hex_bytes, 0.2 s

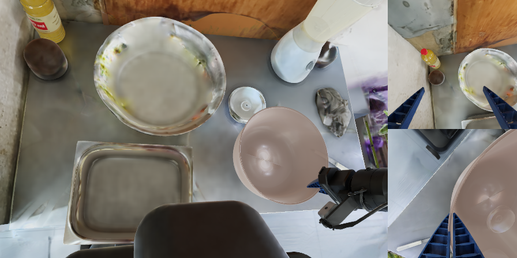R 464 651 49, -15 99 7, -73 -15 67, 3. L -197 370 381, 6 81 58, 99 0 -11, 101. Camera 880, 19 94 28, 98 -20 0

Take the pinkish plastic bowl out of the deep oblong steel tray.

7AD7379C38107F5867FFF800800800800800800000
